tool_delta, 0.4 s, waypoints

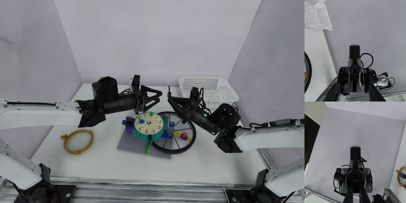R 81 356 415, -84 -26 48, -14 95 29, 9. L 28 347 419, 95 4 32, 14 -95 -28, 35. Camera 666, 2 66 75, 100 -2 0

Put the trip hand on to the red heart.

R499503500500500500491 L503503528500501499501
